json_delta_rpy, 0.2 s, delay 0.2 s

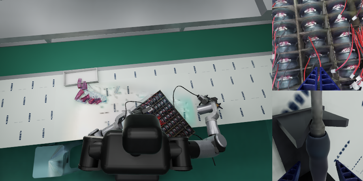R 351 -649 42, 36 -47 -80, 67 -47 58, 56. L 252 -101 75, 30 -54 -79, -86 -50 2, 6. Camera 52 -2 1337, 30 0 -96, 1 -100 0

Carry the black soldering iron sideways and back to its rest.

{"right": {"position": {"x": 0.0, "y": -0.5, "z": -0.3}, "grip": 0.53}, "left": {"position": {"x": 0.8, "y": -0.8, "z": 1.4}, "rotation": {"roll": -0.3, "pitch": -0.2, "yaw": 0.1}, "grip": 0.00}}
